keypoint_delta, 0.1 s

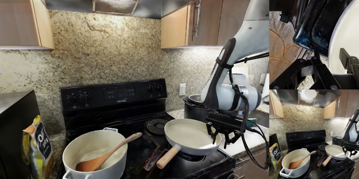R 404 431 548, -2 100 1, -76 -2 65, 42. Camera 464, -1 26 97, 100 3 0

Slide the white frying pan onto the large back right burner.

R500500500497500503503500497
